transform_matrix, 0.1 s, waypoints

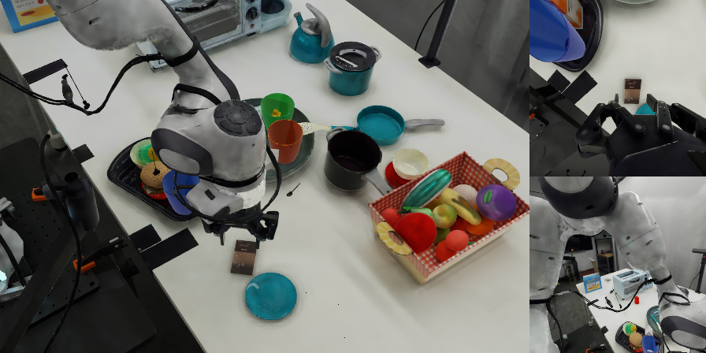R 408 -251 58, 0 3 -100, 74 -67 -2, 64. Camera 102 -756 982, 37 51 -78, 81 -58 0
matrix: 0.675 0.738 0.000 0.408 0.737 -0.675 0.031 -0.251 0.023 -0.021 -1.000 0.058; gripper: 0.064

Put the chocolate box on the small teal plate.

matrix: 0.670 0.742 -0.004 0.409 0.742 -0.670 -0.002 -0.258 -0.005 -0.001 -1.000 0.032
